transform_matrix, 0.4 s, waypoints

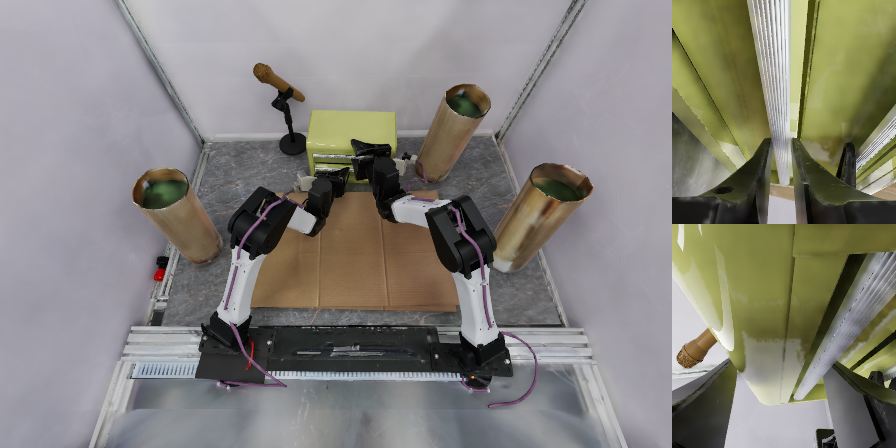R 558 16 156, 96 26 -9, -9 -2 -100, 64. L 542 50 69, 98 -15 -16, 16 -3 99, 13. Camera -98 6 853, 49 7 -87, 8 -100 -3
right matrix: 0.262 -0.091 0.961 0.558 -0.965 -0.015 0.261 0.016 -0.009 -0.996 -0.092 0.156; gripper: 0.064
left matrix: 0.153 0.157 0.976 0.542 0.988 -0.026 -0.151 0.050 0.002 0.987 -0.159 0.069; gripper: 0.013

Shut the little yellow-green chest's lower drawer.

right matrix: 0.345 -0.093 0.934 0.541 -0.939 -0.028 0.344 0.040 -0.005 -0.995 -0.097 0.157; gripper: 0.023
left matrix: 0.060 0.079 0.995 0.566 0.998 0.020 -0.061 0.077 -0.025 0.997 -0.078 0.069; gripper: 0.000
